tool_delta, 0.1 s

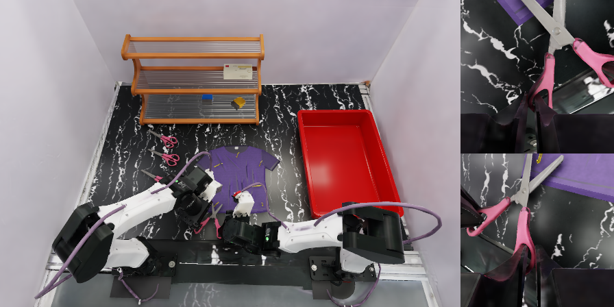R -30 910 253, -51 65 57, 85 47 24, 10. L -117 910 268, 23 97 2, 81 -18 -56, 8. Camera 947, -1 86 51, 100 1 0

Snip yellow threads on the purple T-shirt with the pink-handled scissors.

R508502501502499498490 L508497497500499501492
